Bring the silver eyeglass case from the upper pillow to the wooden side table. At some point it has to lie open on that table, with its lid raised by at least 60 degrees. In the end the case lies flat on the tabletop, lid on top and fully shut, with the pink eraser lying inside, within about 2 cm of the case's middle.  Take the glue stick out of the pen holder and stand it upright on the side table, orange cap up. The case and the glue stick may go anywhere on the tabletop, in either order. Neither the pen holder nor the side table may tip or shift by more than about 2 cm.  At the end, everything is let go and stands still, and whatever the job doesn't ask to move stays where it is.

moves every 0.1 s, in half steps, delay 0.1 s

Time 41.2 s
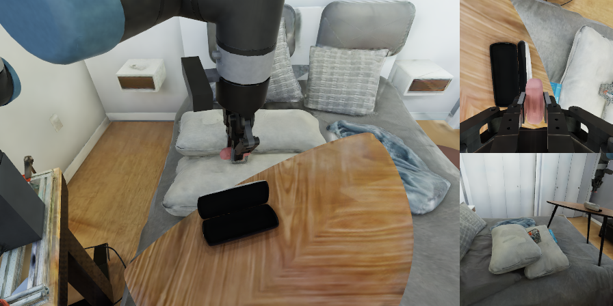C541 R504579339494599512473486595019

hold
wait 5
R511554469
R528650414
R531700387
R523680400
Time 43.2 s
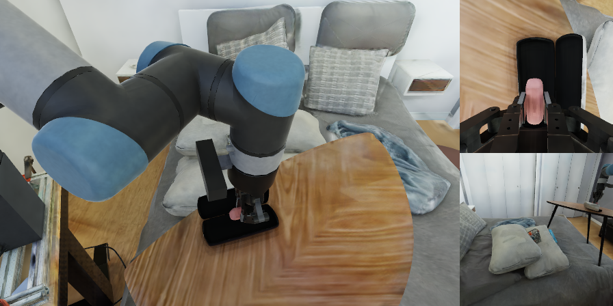C541 R508604324494599513474486596019

R500492502
R502492502
R502494502
R502496502
hold
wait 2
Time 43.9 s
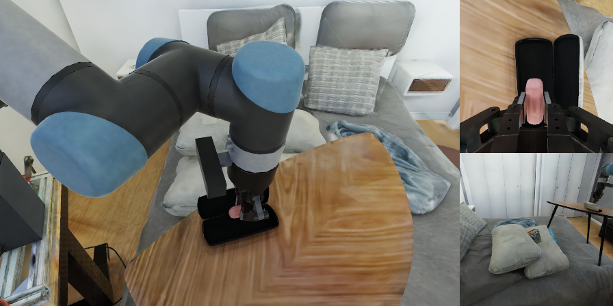C541 R508603324494599513474486596019

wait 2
R500512500502498500490
R498522500504498502490
R498528502506498503490
R498536502506498503490
R496538502506498503490
R496538502506498503490
R496536502506498503490
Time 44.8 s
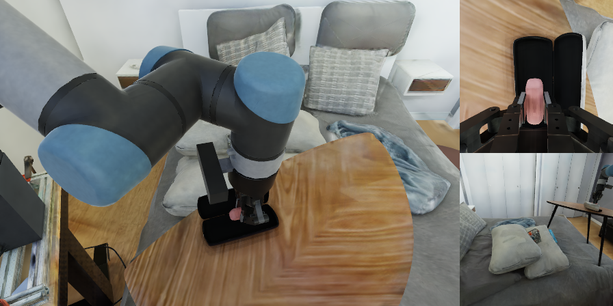C541 R508606325494599514473484595019

R496536502
R494534501
R494532501
R494530501
R494528501
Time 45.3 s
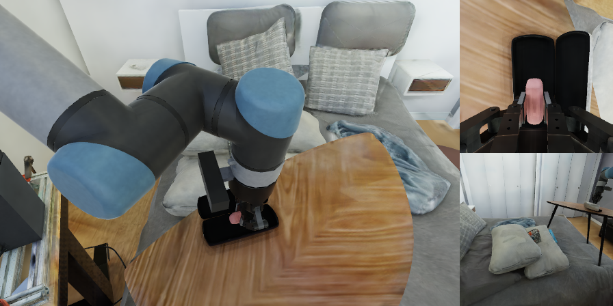C541 R508610326493598516472483594019

R494526501
R496524502
R496524502
R496522502
R496520502
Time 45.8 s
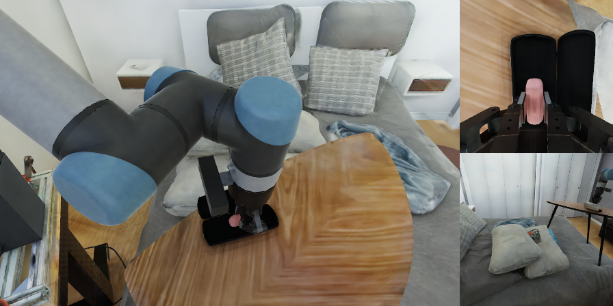C541 R508613326493598516472482594019

R496520502
R496518502
R496518502
R494518503
R494518503
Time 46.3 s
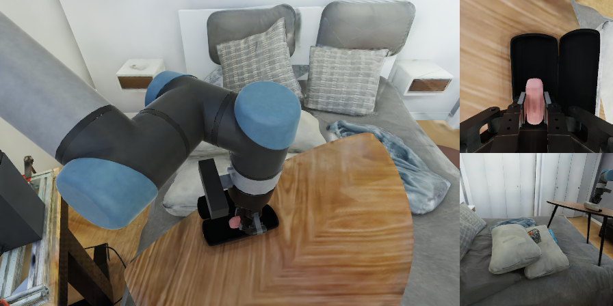C541 R508614326493598516472482594019

R496516504
R496516504
R496516504
R496516504
R496518504
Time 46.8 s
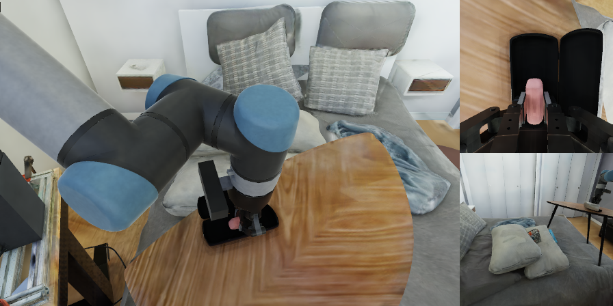C541 R507615326493598516472482594019

R496518504
R496516504
R496514504502500502514
R496512502502500502508
R496510502502500502508
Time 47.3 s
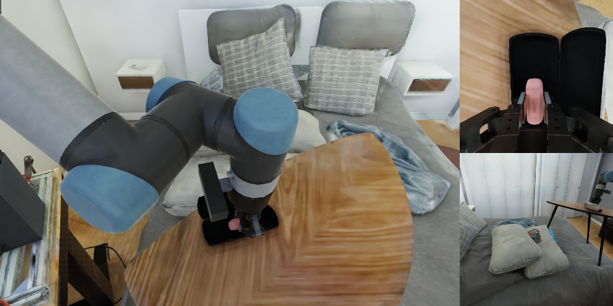C541 R507616326493598516472482594019

R496508502502500500508
R498506500502500500507
R498504500
hold
hold
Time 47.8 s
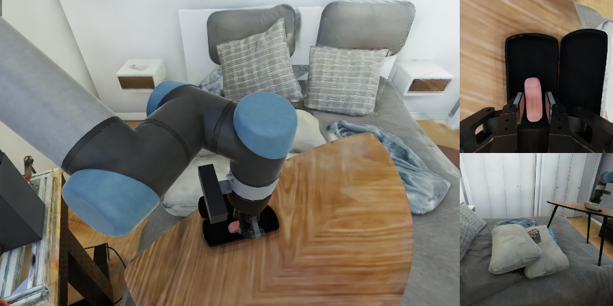C541 R507618327493598517472481594027

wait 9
R500486498
R502474496
R503464494
R505462494
R505458494494502499500
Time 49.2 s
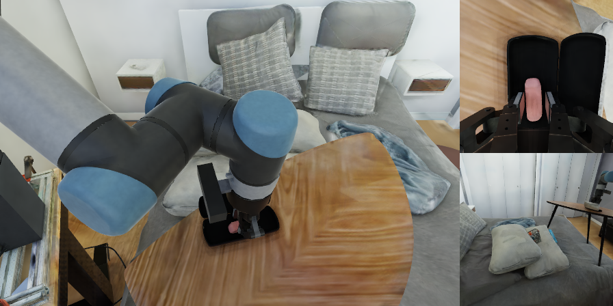C541 R507616326492598518472481594027

R505454494490502497500
R503452494486504496500
R503448494483504494500
R502458498486504496500
R502458502486502496500
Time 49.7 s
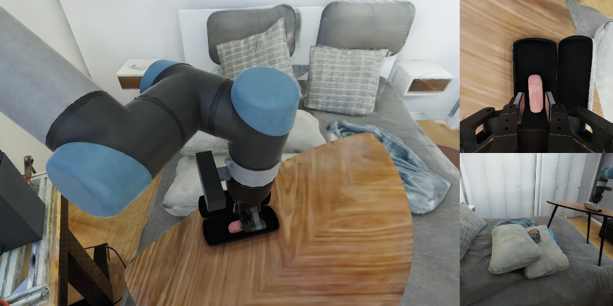C541 R507610325494599513473486595027

R501458506488502497500
R501454508486500496500
R501456508488500497500
R498464516490500497540
R495472526494500497540
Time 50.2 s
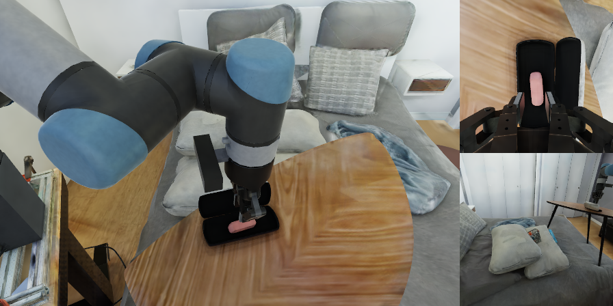C541 R507604325496600506474493596027

R492482535498500498540
R491492543498500498540
R492496537500498500540
R494508536500498500535
R494518534500498500520
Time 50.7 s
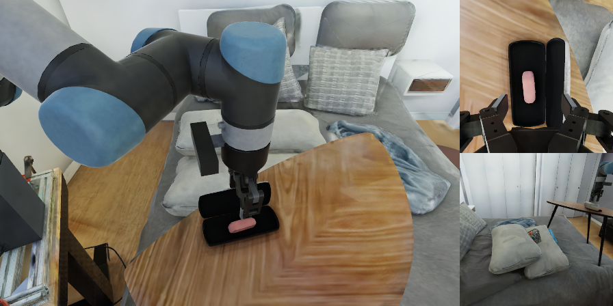C541 R506601329496600504474495597066

R495518526500500500518
R496526520500500500514
R497534512
R499530508
R502528496
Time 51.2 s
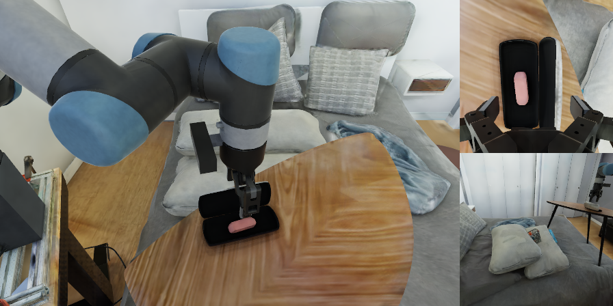C541 R505604331497600504474495597085

R506524485
R506520481
R509510473
R510502465
R509500471
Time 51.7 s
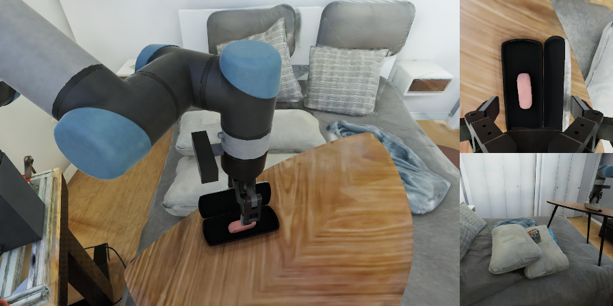C541 R506607329496600504474495596085

R510500467
R510500465
R512504461
R513506459
R513512459
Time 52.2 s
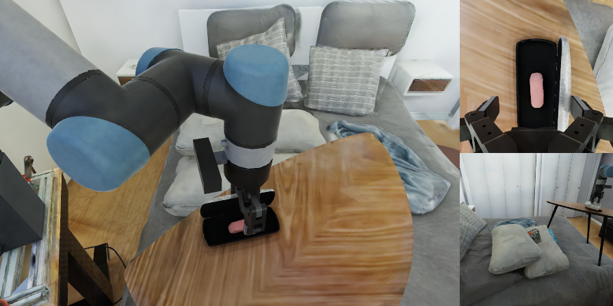C541 R507607324497600504474495596085

R513516459
R510520461
R510524463
R510528467
R509532469
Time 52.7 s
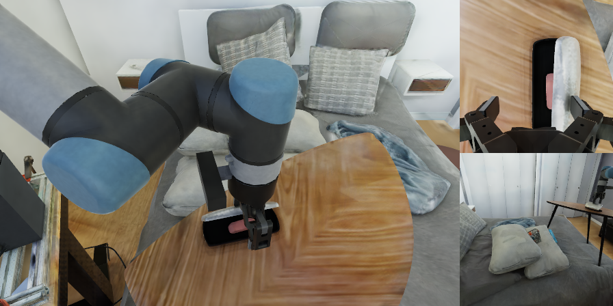C541 R509609318496600504474495596085

R509536473
R509538477
R506518483
R505498489
R503486494
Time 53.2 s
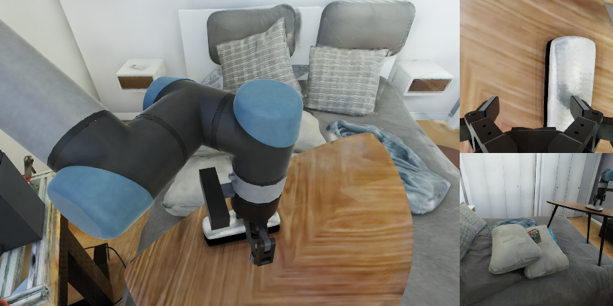C541 R510613314496600504474495596085

R502474502500500500460
R501466508500500500460
R502458514500500500460
R504454519
R504450521500500498460
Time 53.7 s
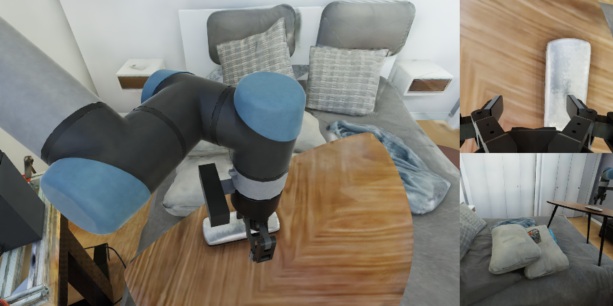C541 R510610314496600504474495597069

R504452523500500498466
R504450523500498498480
R503450525500498500483
R503450525500498500487
R503450525
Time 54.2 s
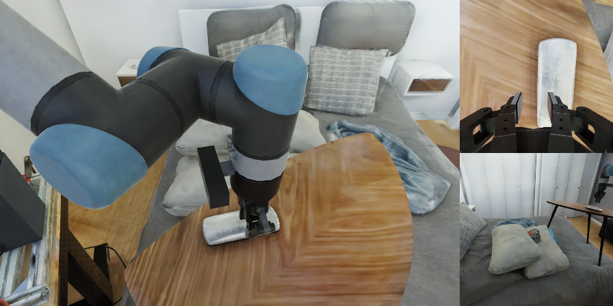C541 R510603317496600504474495596029

R503450525
R503452525
R503450525
R503450525
R503450525
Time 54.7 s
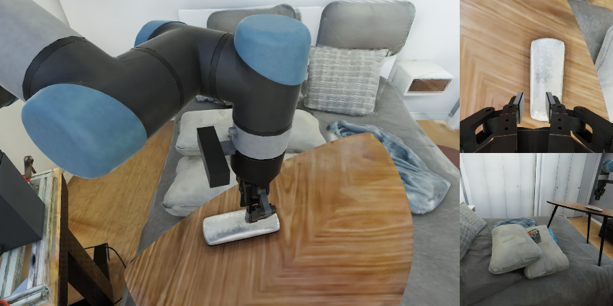C541 R510597320496600504474495596027

R505450525
R505450525
R503450525
R504462521
R502472514
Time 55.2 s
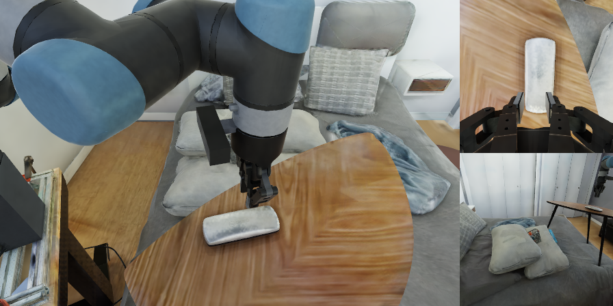C541 R510590323496600504474495596027

R503482510
R503488508
R503492506
R503494506
R504496504
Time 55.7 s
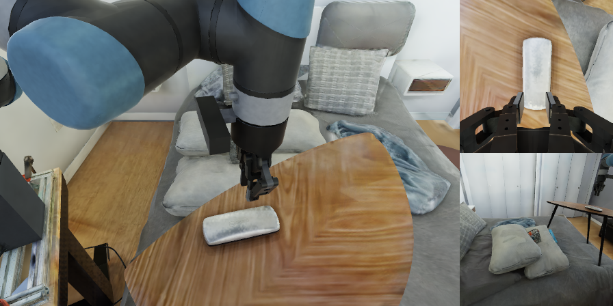C541 R510588324496600504474495596027

hold
hold
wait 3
R507508511
R531524544498492502500
R563550600493482505500
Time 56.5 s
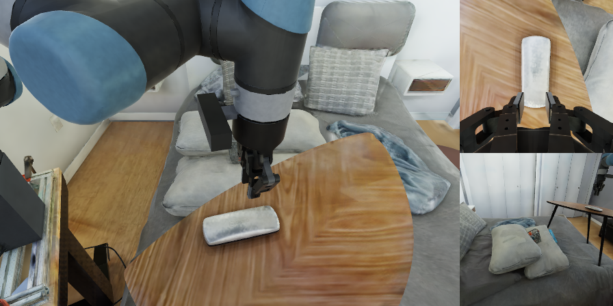C541 R511587325496600504473495596027

R600586670489470507500
R626624749483458510500
R603608717485464508500
R602636777481456508500
R569606713485468506500
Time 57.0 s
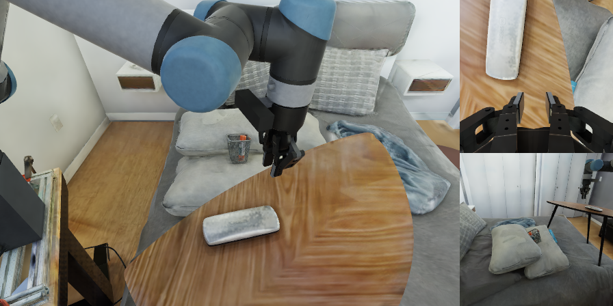C541 R525598350493600497460500591027

R566638781483458506500
R544610720485468504500
R534646797481458506500
R519618733485468504500
R497654805481458504500
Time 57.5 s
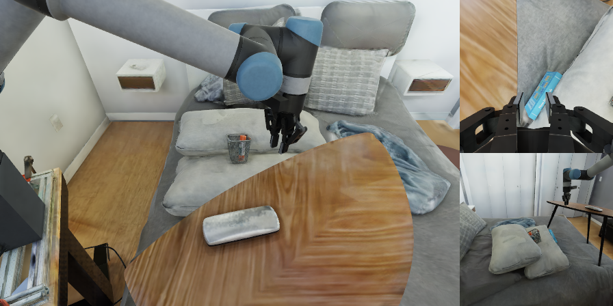C541 R535616387492599488443506582027

R488622736486468502500
R487592676488476501500
R462622731486468500500
R466596677488476501500
R434636750484464500500
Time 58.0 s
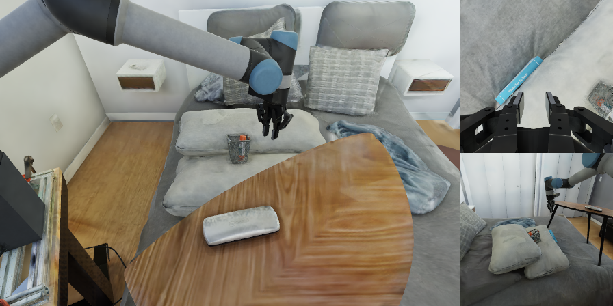C541 R534633422494598479430511570027

R442610697488472501500
R413634738484466498500
R428604679488474499500
R408616697486470496500
R401612688486472496500
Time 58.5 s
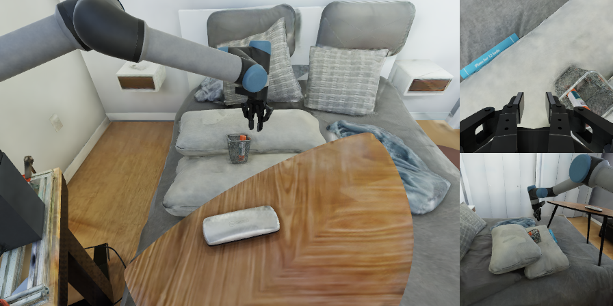C541 R525649455499596472420516557027

R410598659488476497500
R431574613492482497500
R454548567494488499500
R474530535498494500500
R486518515
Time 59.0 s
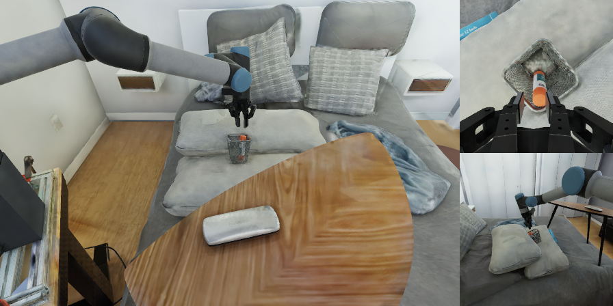C541 R514661476504595468414520547027

R493514505
R496510502
R496510500
R498506498
hold
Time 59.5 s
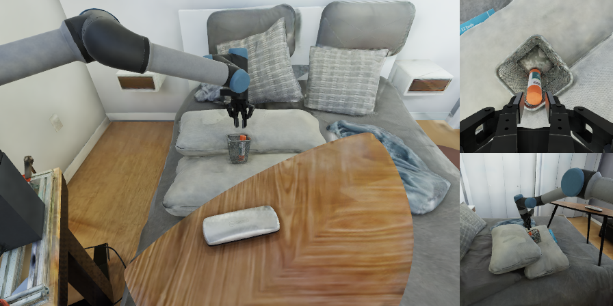C541 R513663478504595468414520546027

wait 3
R501510494
R503522490500502500500
R503522490
R504530486
R504534484500504498500
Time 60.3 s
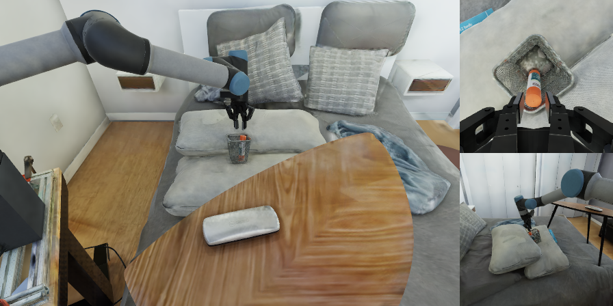C541 R512665477504594467414520547027

R504538480
R504532484
R504524486
R503516488
R502520486
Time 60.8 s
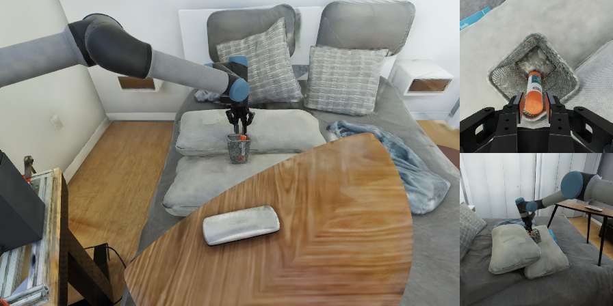C541 R513670475504595468415520548027

R500526482
R498532480
R498536478
R500530484
R501522490
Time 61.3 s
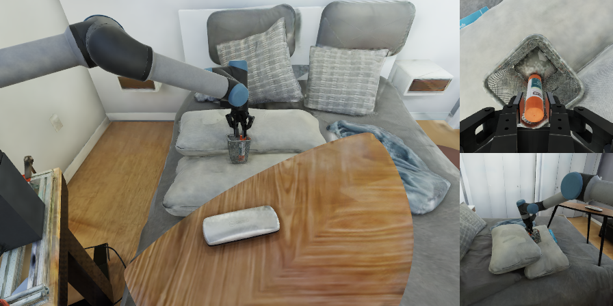C541 R512674473504595468415520548027

R508518501
R513514509
R517512514
R516512516
R513508513
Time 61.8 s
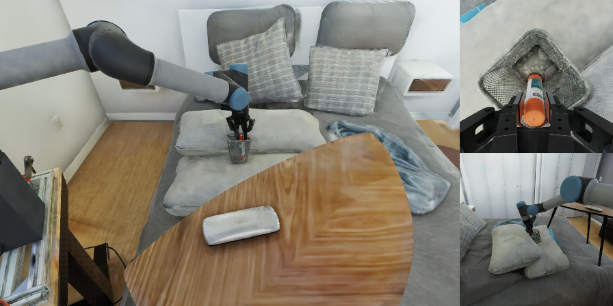C541 R513677473504595468415520548027

R509504511
R505502509500500500472
R501500506500500500472
R502498504500500500472
hold
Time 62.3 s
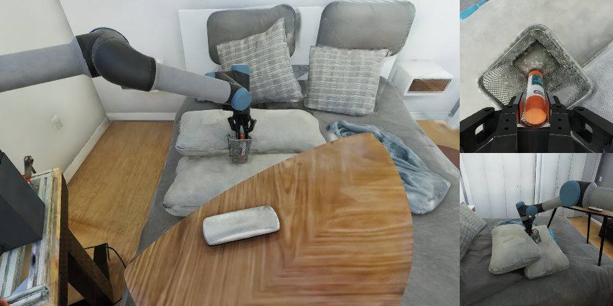C541 R515678474504594467415520548025

R500498502500500500476
R500498502500500500476
R500498502500500500476
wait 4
R496496496
R491492489
R489484487
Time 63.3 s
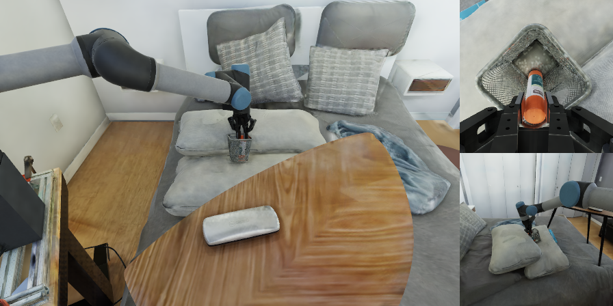C541 R515678475504594467415520548024

R489476487
R492468495
R498460502
R501462506
R503458508
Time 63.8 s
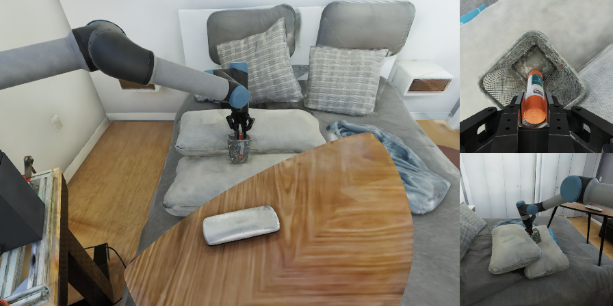C541 R513675474504594467415520548024

R503454508
R503450508
R503446508
R503444508
R501444508
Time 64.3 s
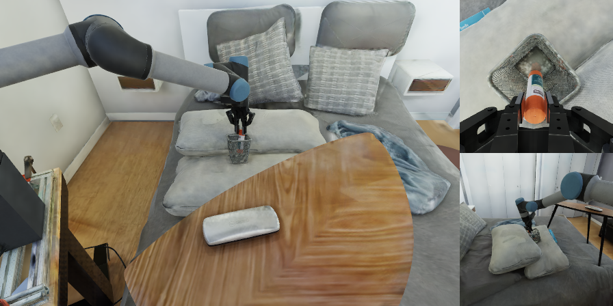C541 R513669475504594467415520548024

R501452506
R501452506
R501450506
R501448506
R501446508
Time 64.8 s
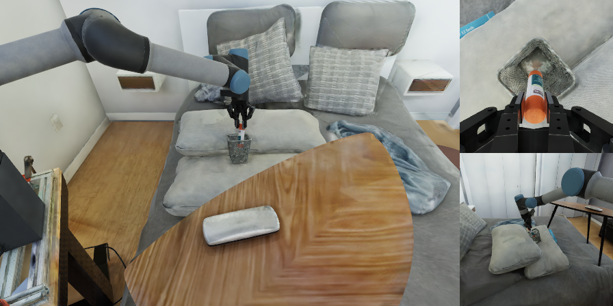C541 R513662476504594467415520548024

R501446508
R501444508
R501452506
R503450506
R503448508
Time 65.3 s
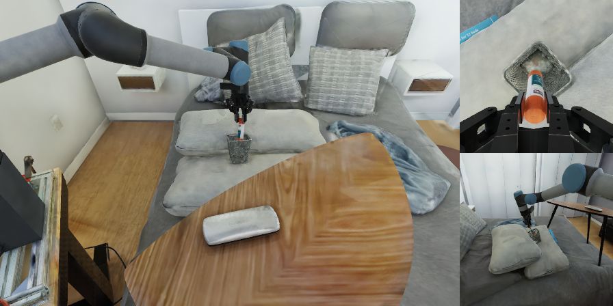C541 R513656478503594467415520548024

R503446508
R505444509
R505442509
R505442509
R503448508
